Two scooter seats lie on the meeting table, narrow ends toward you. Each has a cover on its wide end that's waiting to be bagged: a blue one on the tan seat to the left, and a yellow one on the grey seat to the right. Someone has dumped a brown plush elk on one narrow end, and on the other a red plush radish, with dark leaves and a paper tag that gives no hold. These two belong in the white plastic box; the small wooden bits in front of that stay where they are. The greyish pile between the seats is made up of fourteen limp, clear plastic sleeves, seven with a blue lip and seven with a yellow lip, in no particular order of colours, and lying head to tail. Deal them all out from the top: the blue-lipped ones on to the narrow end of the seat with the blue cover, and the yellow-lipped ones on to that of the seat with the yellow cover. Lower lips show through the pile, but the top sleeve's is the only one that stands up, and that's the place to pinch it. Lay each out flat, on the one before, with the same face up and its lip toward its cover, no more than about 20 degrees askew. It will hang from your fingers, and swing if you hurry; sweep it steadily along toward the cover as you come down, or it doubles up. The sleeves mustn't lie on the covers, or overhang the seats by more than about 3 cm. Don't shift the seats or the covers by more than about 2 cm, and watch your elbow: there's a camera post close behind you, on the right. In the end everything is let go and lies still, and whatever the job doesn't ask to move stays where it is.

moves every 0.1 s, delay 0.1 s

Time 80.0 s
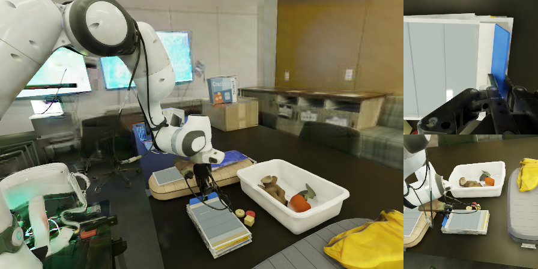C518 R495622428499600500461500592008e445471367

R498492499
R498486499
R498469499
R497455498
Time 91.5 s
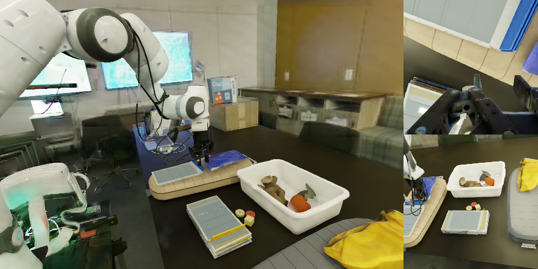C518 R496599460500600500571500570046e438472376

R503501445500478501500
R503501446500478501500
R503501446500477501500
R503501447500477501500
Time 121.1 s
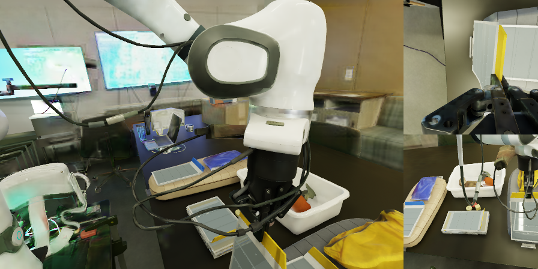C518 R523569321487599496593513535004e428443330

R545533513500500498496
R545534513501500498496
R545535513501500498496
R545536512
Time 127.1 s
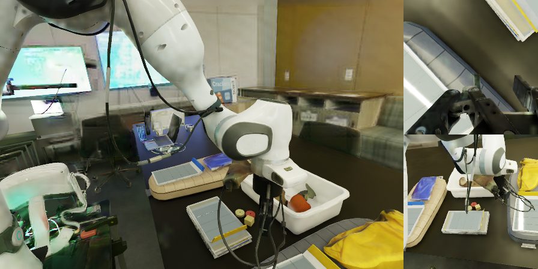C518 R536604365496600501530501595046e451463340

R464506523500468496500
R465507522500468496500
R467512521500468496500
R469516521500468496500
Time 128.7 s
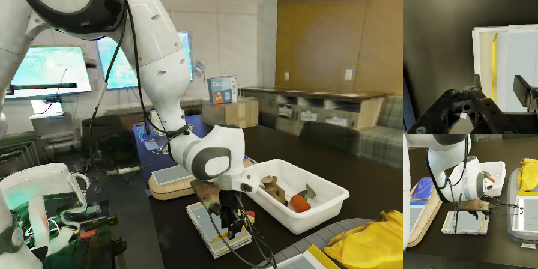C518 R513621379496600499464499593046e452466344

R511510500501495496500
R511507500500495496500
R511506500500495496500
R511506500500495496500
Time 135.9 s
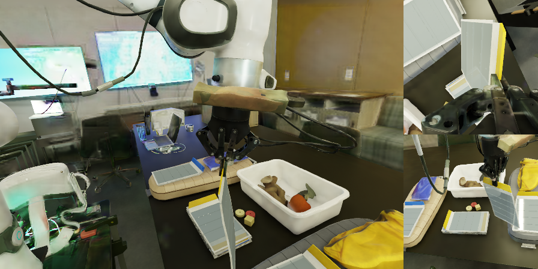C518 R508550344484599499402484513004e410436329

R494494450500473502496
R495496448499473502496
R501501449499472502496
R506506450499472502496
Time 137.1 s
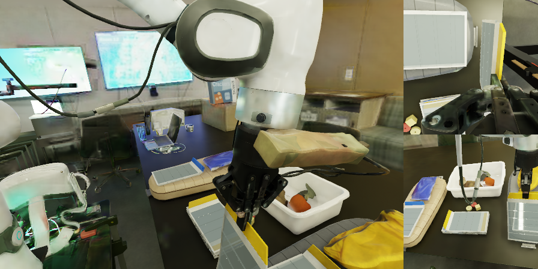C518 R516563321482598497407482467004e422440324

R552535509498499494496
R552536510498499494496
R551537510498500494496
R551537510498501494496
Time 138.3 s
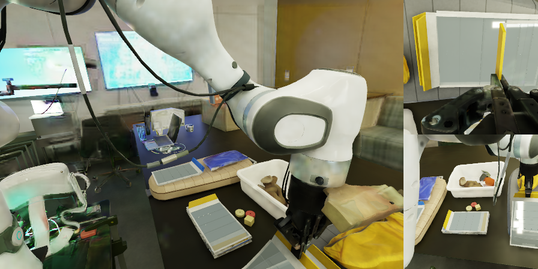C518 R545591330491600500407492464004e450461323

R543531509498501494496
R541529508498501494496
R539527508498501494496
R537526507497501494496
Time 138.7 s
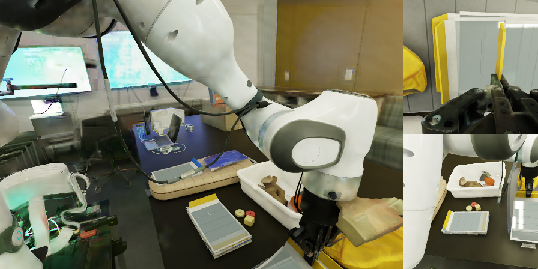C518 R554599333494600502407494464004e457470323

R531522506497501495496
R528522505497501495496
R526520504497501496496
R526519504497501495496
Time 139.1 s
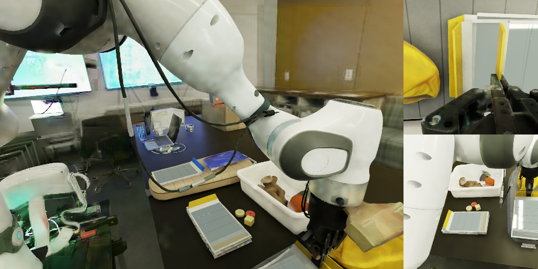C518 R559603335495600502407496464004e460475324

R524518503497501496496
R522518503497501496496
R521517503497501496496
R521517503497501496496
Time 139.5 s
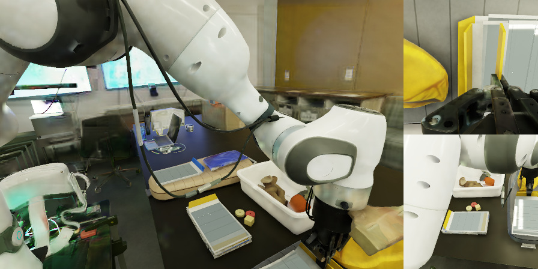C518 R562605336496600502407497464004e462479324

R520516503497501496496
R518515502497501496496
R515513501497501496496
R513511501497501497496
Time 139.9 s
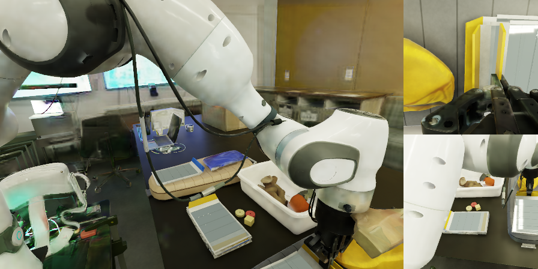C518 R564607337497600503407498464004e463481324

R513510500497501497496
R512510500497501497496
R511510501497501497496
R510509501497501497496
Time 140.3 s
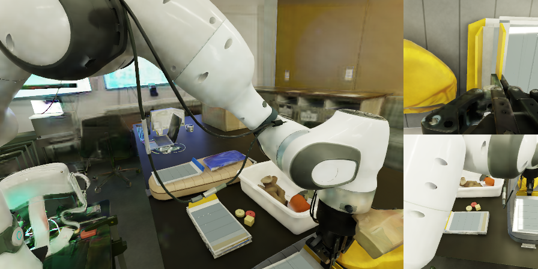C518 R565608336498600502407498464004e464482324

R507507501498501498496
R505504500
R503501498
R501499498
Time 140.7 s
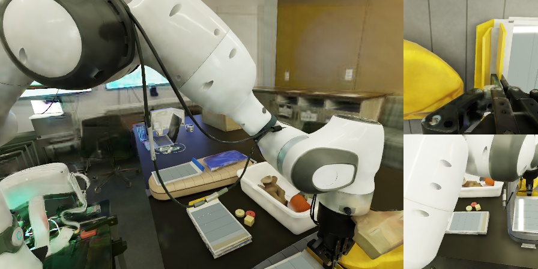C518 R567610337499600500406500465004e465485325

R500498498
R499498498
R498499499
R498499499
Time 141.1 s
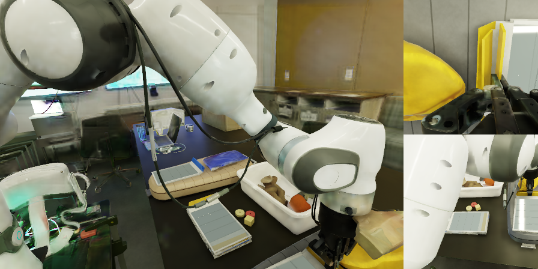C518 R568610337500600500406500465004e465485325

R498499499
R498499499
R498499499
R498499499
R498498499500500500520
R498498500500500500520
R498486500500500500519
R497474501500500500509
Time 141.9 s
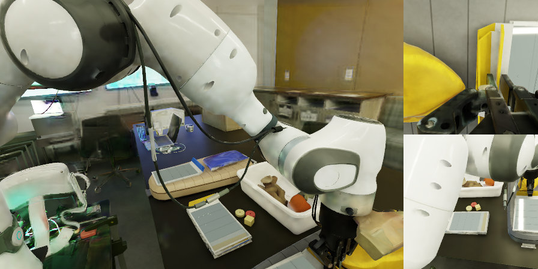C518 R568610336500600500406500466018e465485325

R491462508500505501522
R482456514500511502522
R469466525500514503522
R460477533501516503515
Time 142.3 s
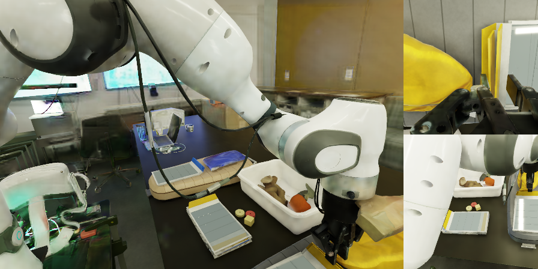C518 R569601338503600499404503471034e463480326

R454491537501516504506
R453500538501517503500
R455504537502517502500
R457505537502518501500
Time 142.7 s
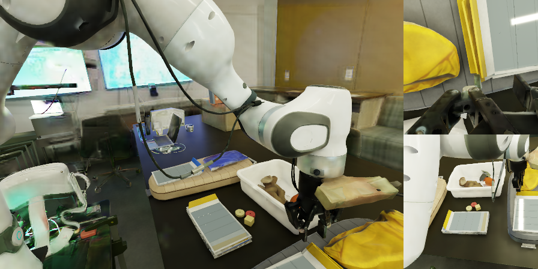C518 R560597349501600498401500486045e458472331

R458503536502518501500
R459502536502518501500
R459501536502518501500
R459501536502518500500
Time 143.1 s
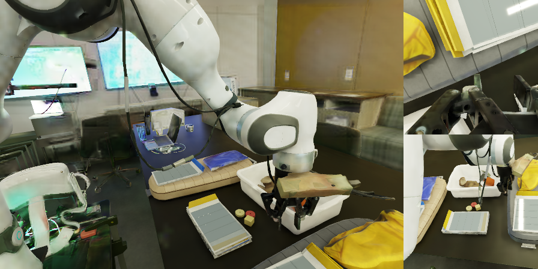C518 R550600360500600498400500503045e455468336

R460501536502518500500
R460502535502518500500
R460502535502518501500
R460502535502517501500
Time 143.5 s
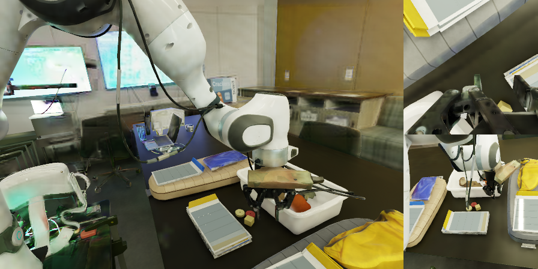C518 R541601372501600498402501520045e451464342

R461502535502517501500
R461501535502518501500
R462501535502518501500
R462502535501518501500
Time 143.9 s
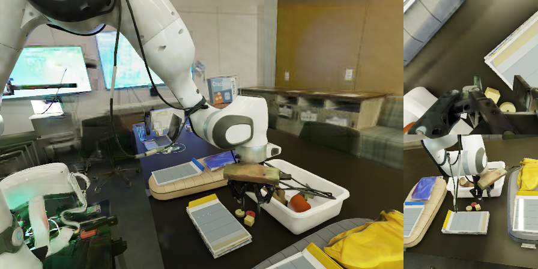C518 R531603383500600499407501536045e448462347

R462502535501518500500
R462502535501518500500
R462502535502518501500
R462502534502518501500
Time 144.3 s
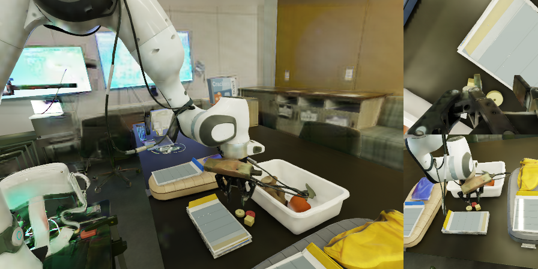C518 R522604394501600498414501552045e444461354

R463502533501518501500
R464503533501517501500
R464503534501517501500
R464503534501518501500
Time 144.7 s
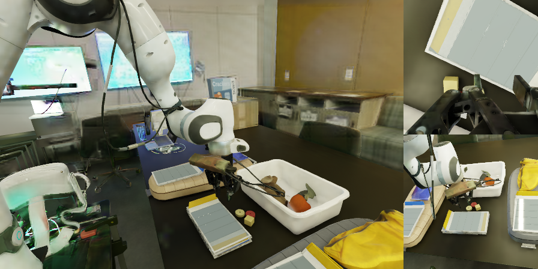C518 R512606406500600499424501565045e440461359

R464505534501518501500
R464506534501518501500
R465512533501518501500
R467517531501518501500
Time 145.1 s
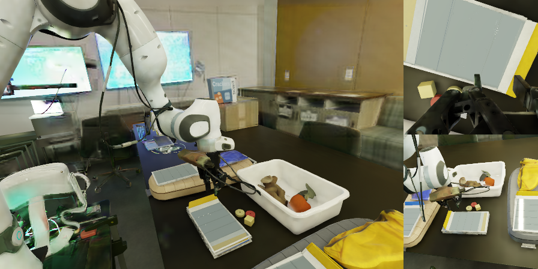C518 R502607417501600499436501577045e436461365

R477516520501513501500
R483524515501512501500
R488528510501511501500
R490530509501511502500
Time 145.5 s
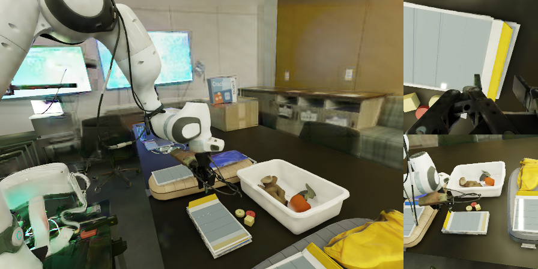C518 R495611424501600499447501585045e434462370

R493524507501508502500
R496522507501506502500
R499520507501505501500
R500519506501504501500
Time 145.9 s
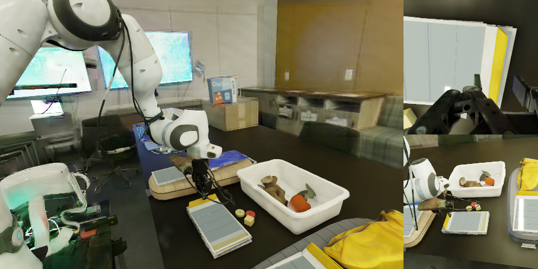C518 R493617424501600499453501588045e434466373

R500519506500503501500
R500518506500503501500
R500518507501503501500
R500517507501503501500
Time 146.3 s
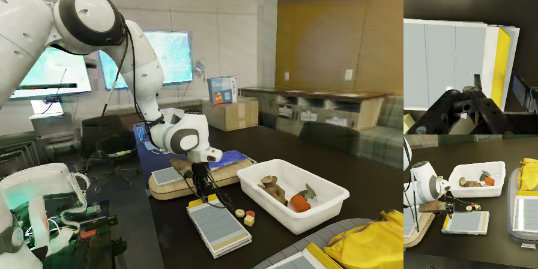C518 R493620424501600499455501589045e435468374

R499517506501503502500
R499514506
R499511506
R499509507
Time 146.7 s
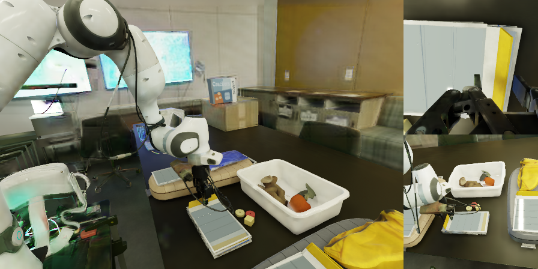C518 R493623424501600499456501590045e436470375

R499507506
R499506506
R498505504
R498503503
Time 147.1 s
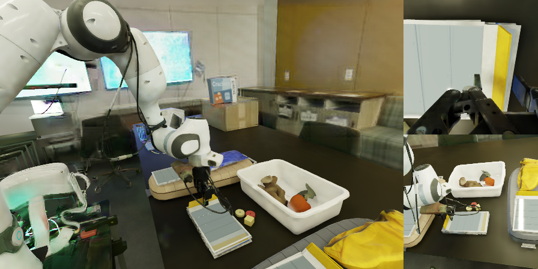C518 R494624425500600500457500591045e437471376

R498501501
hold
R499498499
R500498499
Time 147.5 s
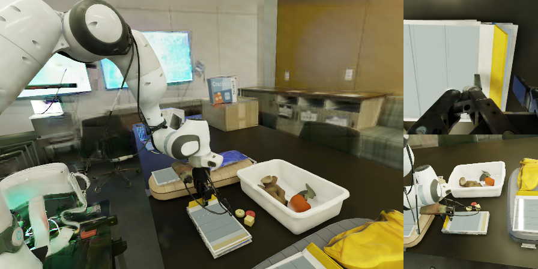C518 R493625426500600500458500591045e437472377

R499498498
R499498498
R499498498
R499498498
R499498498
R499498498
R499498499
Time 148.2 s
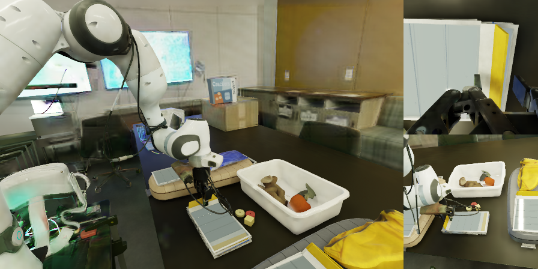C518 R494625426500600500457500590045e437472377

R499498499
R498499499500500500460
R499499500500500500460
R499500499500500500460
R499500499500500500468
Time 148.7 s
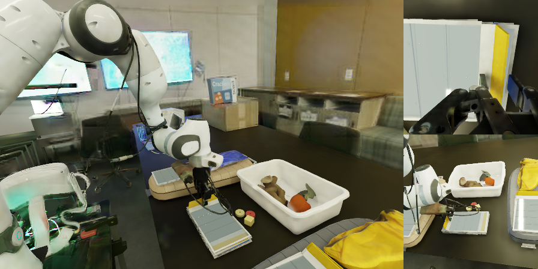C518 R493625426500600500457500590027e437472376

R499500499500500500478
R499500499500500500488
R499493499
R499486499
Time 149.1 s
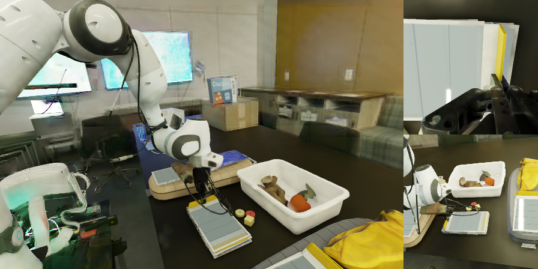C518 R493625426499600500457500590004e437472376

R499470499
R498456499
R498440498
R497430496
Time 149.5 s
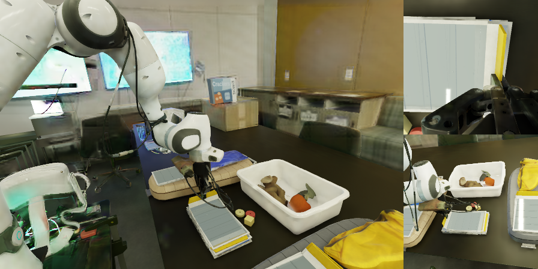C518 R494618427499600500457499590004e435467374

R496424494
R496423492
R496427491
R497432491
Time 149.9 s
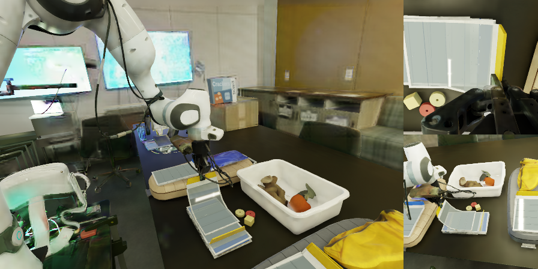C518 R494596428498600502457498590004e428456367

R498455491498499498496
R499475491497499497496
R500492492497500497496
R501501493497500497496
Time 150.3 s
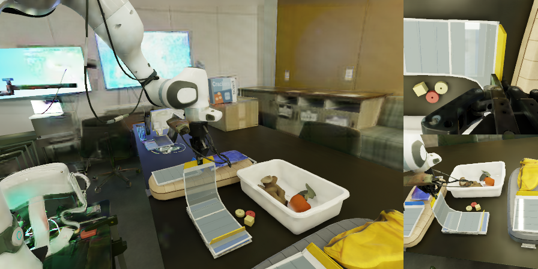C518 R493582428497600502457497590004e423448361

R503503494497500497496
R504502495497500497496
R504501498498501497496
R503500500
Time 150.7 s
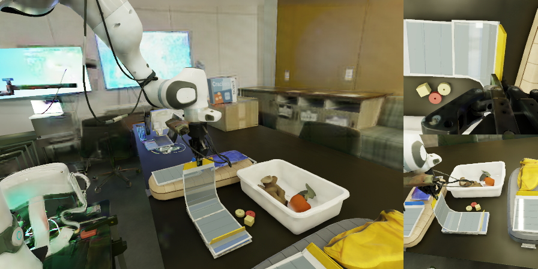C518 R493582426498600500456499590004e422448360

R503500501
R502500501
R502500501
R502500501
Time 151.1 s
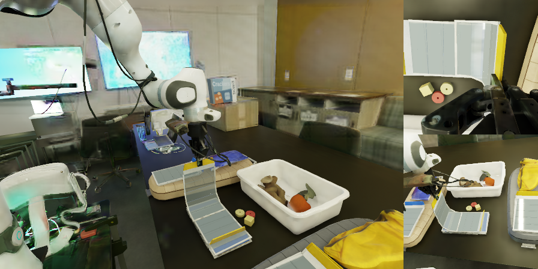C518 R493582426499600499457501590004e422448361

R502500502
R501500502
hold
hold
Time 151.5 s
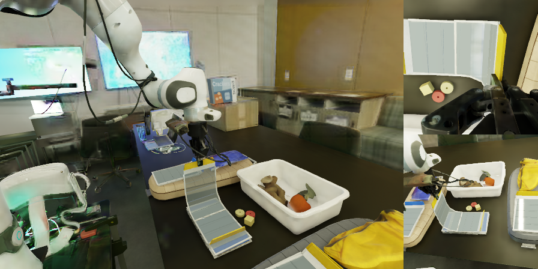C518 R493582426500600499457501590004e422448361

R501492496500503500496
R501483492499507501496
R501468485498513501496
R499454478497517502496
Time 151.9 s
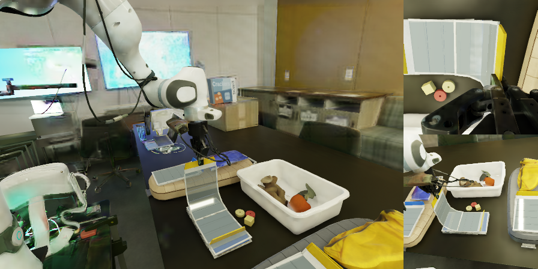C518 R494581425500600500461501592004e421447360

R497443472497520503496
R495437468496522503496
R493439463496523503496
R492443458496524504496
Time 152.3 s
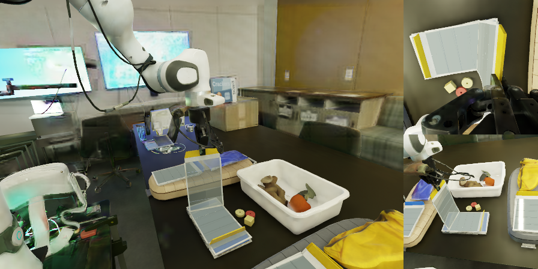C518 R497566419500600498481502598004e416443353

R492455455496522504496
R493464453496520504496
R494475451496519503496
R494481450497518503496
